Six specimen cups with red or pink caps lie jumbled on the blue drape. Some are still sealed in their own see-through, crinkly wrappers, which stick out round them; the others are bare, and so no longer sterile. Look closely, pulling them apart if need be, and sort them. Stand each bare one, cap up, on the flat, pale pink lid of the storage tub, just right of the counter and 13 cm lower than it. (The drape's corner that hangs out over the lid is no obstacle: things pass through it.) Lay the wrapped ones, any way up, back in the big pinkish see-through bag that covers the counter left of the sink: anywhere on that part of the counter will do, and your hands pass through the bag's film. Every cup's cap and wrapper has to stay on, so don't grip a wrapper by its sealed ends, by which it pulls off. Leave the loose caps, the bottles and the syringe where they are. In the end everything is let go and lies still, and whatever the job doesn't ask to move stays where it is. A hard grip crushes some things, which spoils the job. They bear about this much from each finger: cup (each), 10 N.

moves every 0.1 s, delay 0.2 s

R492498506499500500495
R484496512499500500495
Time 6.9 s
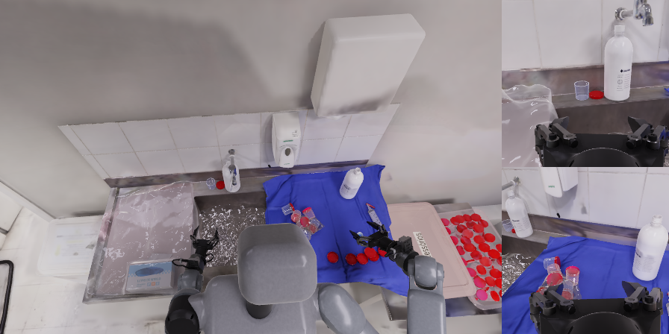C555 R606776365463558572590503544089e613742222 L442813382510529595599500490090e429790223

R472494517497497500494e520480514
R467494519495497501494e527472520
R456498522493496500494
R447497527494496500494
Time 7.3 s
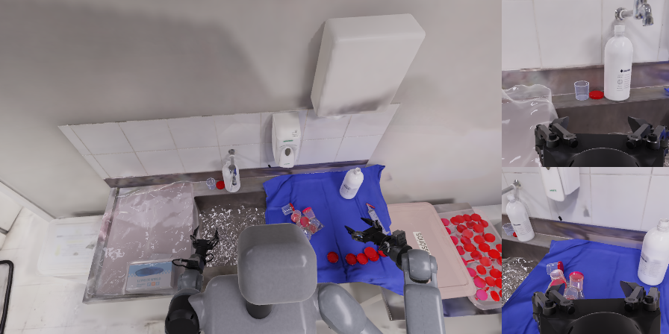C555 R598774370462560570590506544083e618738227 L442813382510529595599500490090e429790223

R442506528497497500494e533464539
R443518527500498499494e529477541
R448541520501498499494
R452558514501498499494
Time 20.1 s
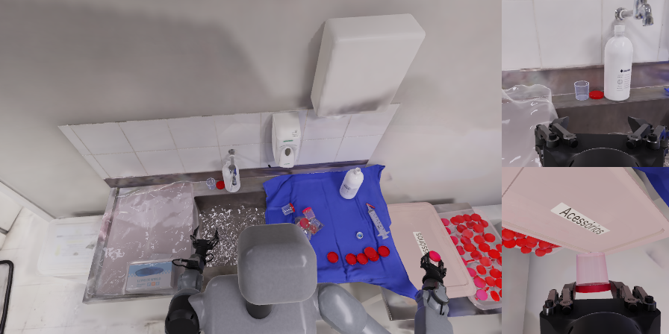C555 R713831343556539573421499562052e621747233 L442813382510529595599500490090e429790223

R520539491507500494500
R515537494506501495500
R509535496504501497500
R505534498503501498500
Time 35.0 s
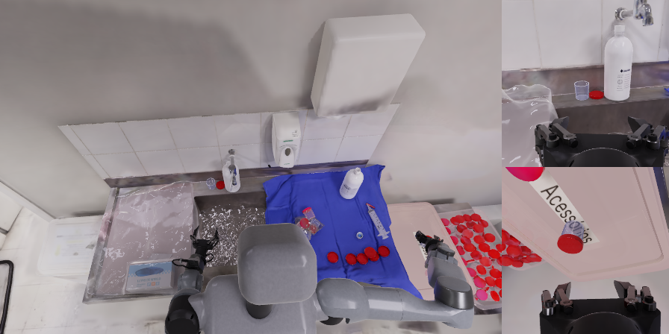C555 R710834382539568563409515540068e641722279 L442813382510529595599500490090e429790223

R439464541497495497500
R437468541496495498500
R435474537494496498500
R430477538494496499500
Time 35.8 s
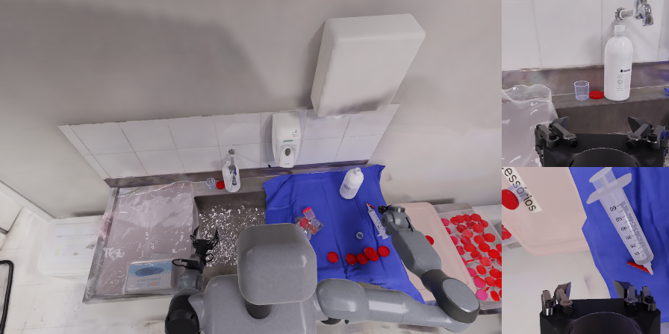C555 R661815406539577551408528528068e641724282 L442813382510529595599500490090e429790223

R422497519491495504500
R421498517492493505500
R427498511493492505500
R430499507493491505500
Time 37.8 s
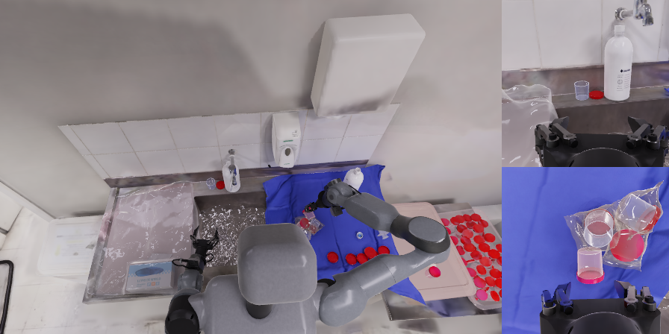C555 R569819406481595526409493459068e631704322 L442813382510529595599500490090e429790223

hold
R498509503
R496518505498499499500
R496526505497499498495e478485533
R495528508497499498495e474484537
R499527504497499498494
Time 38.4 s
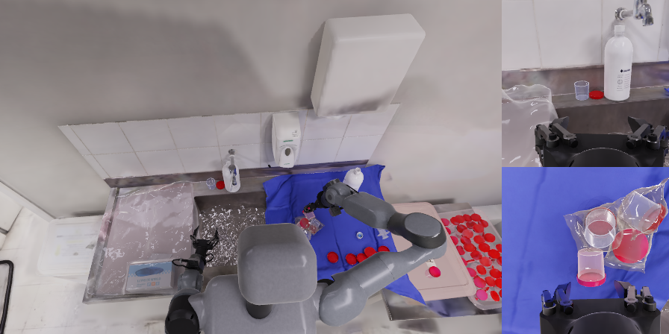C555 R567824408481595525409492459067e628703326 L442813382510529595599500490090e429790223

R498524503499500499494
R498518500499500499494e486496517
R498513500499500499494e485492516
R500506501500499499494
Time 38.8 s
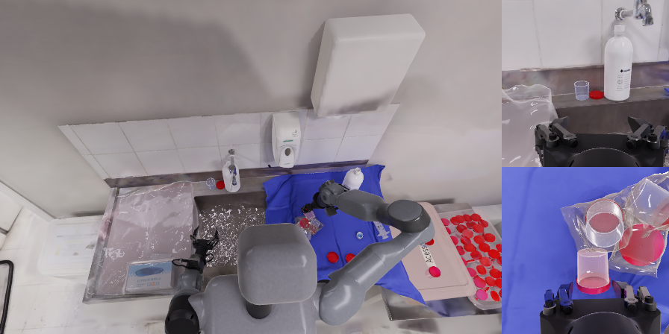C555 R566834410482596523409493459058e621700336 L442813382510529595599500490090e429790223

R501502500500499500494
R501502499499500500494
hold
hold
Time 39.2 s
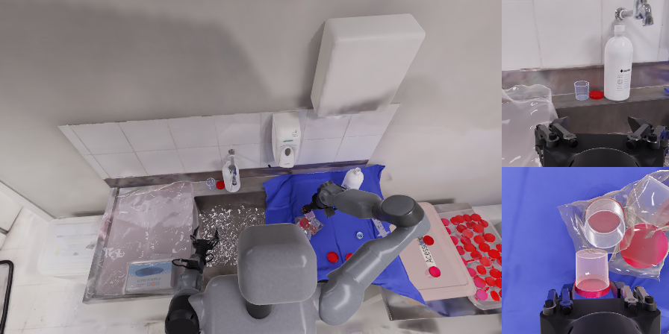C555 R566835410482596523409493458052e618699338 L442813382510529595599500490090e429790223

hold
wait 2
R502492499500501500500
R505483500501502499500
R507475504503506499500
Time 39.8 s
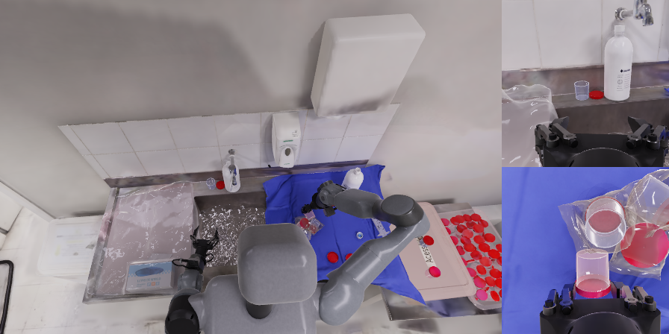C555 R567834410483596522409493459052e618698337 L442813382510529595599500490090e429790223

R507472505503510498500e499479488
R510476503505516497500e498479489
R514479504507520495500
R517486500507525496500
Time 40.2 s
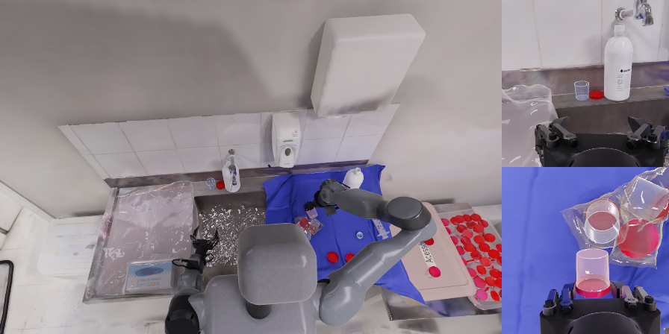C555 R571825411490595529404498473052e620694333 L442813382510529595599500490090e429790223

R521490500508529496500
R525495496507531498500
R525497495507531499500
R528499493506532501500
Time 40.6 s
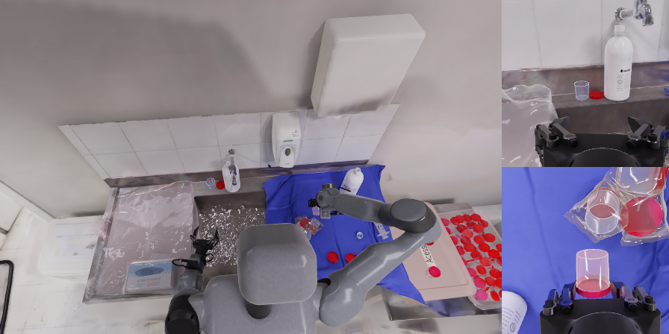C555 R580821412510591539401504515052e621692331 L442813382510529595599500490090e429790223

R528501490504531503500e512516491
R529501489502531505500e514517489
R528502488500531507500
R526502491499529507500
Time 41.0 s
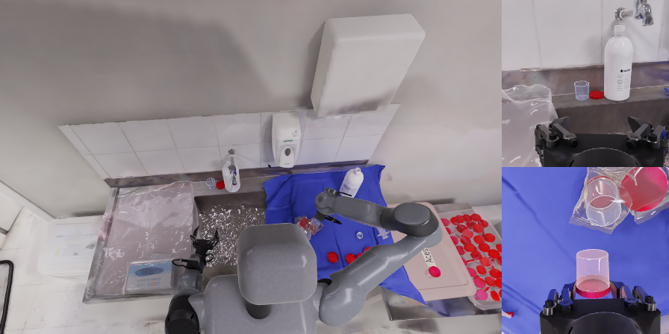C555 R593821408525590536418500557052e624696329 L442813382510529595599500490090e429790223

R523503492497527507500
R518506493496524506500
R515507496497522505500
R510511497497518504500
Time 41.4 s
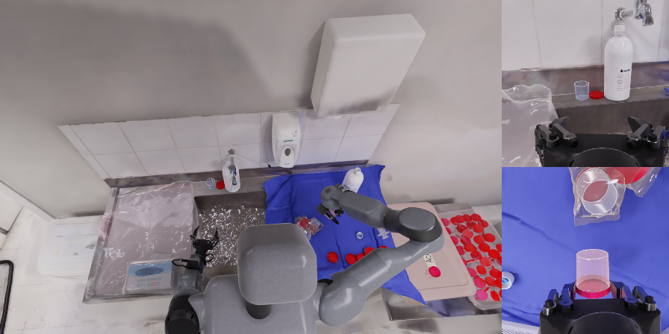C555 R602823404528594521447497585052e626700328 L442813382510529595599500490090e429790223

R507514499497516504500
R504517500497511502500
R503518501498507501500
R500517501499504501500
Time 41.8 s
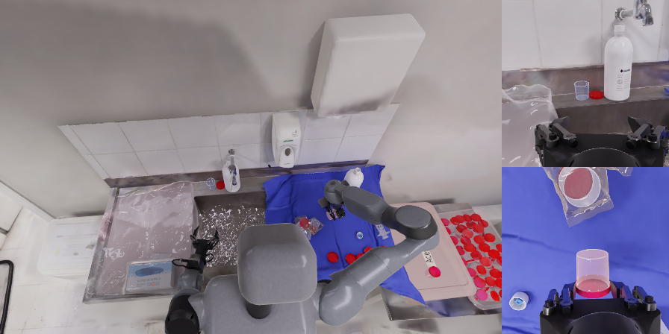C555 R605830402527596509468500595052e625704331 L442813382510529595599500490090e429790223

R500515502
R500508502
R500502501
hold
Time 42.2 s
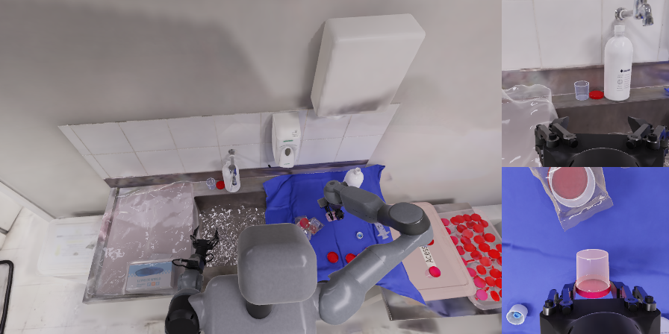C555 R605835402526596508471500596052e624706334 L442813382510529595599500490090e429790223

R499499502
R499499502
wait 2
R499499501500500500517
R500499501500500500517
R500499500500500500512
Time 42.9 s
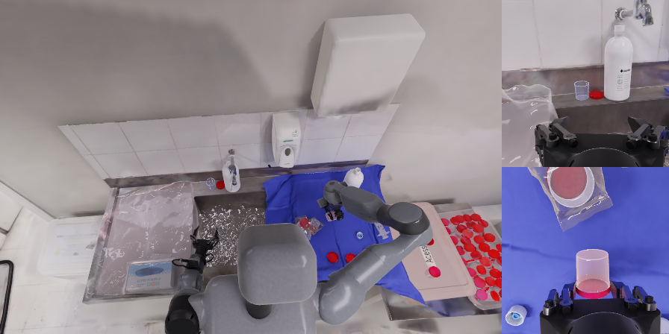C555 R605835403526596508471500596060e624706334 L442813382510529595599500490090e429790223

R500500500
hold
hold
hold
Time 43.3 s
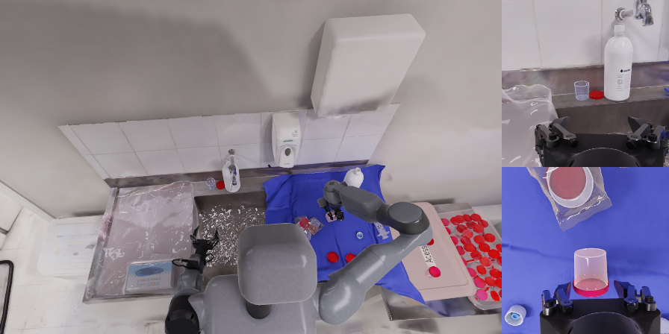C555 R605835403526596508471500596067e625707333 L442813382510529595599500490090e429790223

R499500500500500507500
R498501500500499515500
R501500501501499523500
R502500500501499528500
R505500501501501528495
R506501501500501527495
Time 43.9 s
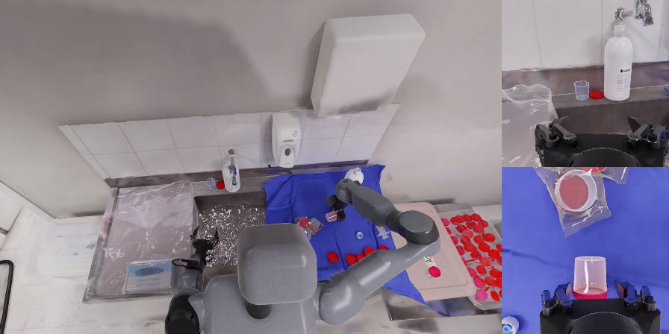C555 R601835402495600507466492594067e630710325 L442813382510529595599500490090e429790223

R506502500500500520494
R508503500500501513494
R503502500500501507494
R505503500499501501494
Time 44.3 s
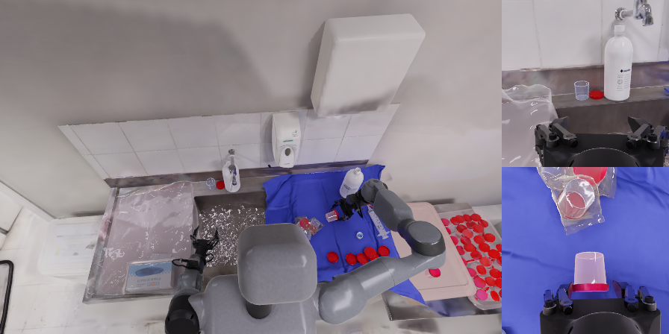C555 R601834403464593506469483593061e634715320 L442813382510529595599500490090e429790223

R501501500500500500494
R500500500500500500494
R500500500500500500494
hold
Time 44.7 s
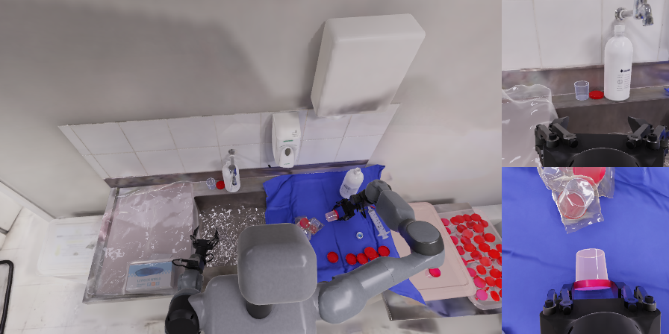C555 R602835403464593506470483594053e634716320 L442813382510529595599500490090e429790223

hold
hold
R500490499500500500507
R500480499501500499500
R504470501504502496500
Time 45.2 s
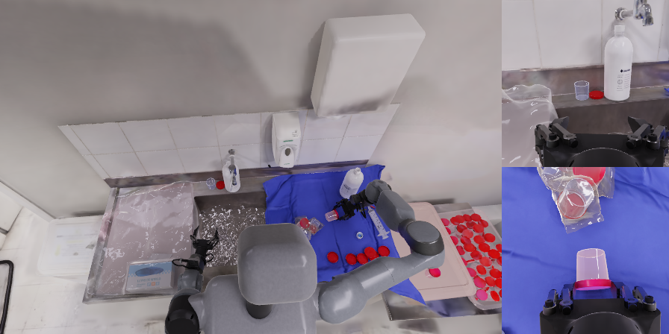C555 R602834402464593505470483594052e634716318 L442813382510529595599500490090e429790223

R506466500506503493500
R517465495509505489500
R527467490511506486500
R540471483512508486500
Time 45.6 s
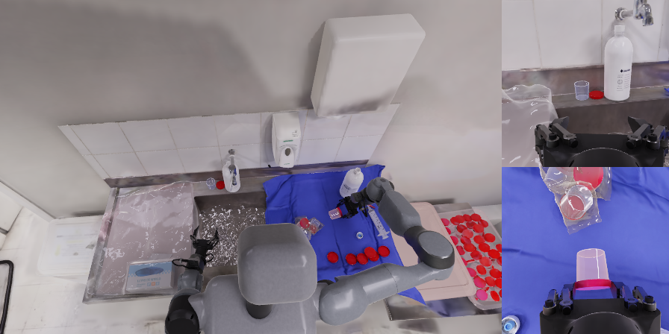C555 R608823401477597512471481594052e638720306 L442813382510529595599500490090e429790223

R550475480512508486500
R557482475511509487500
R560486472510508487500
R563492469507508487500e488526451
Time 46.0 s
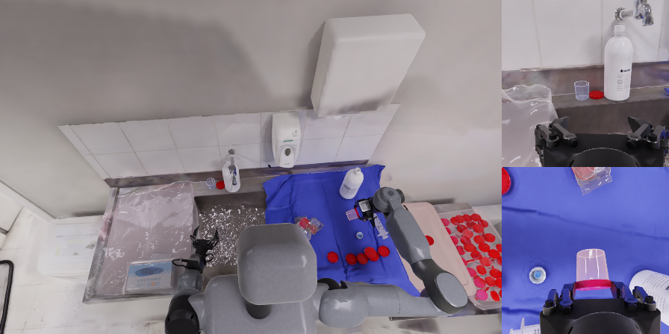C555 R630813394503596529474473593052e640736282 L442813382510529595599500490090e429790223

R564496466505508487500e489510457
R566500462501506486500
R566504460500506487500
R566506462500506487500
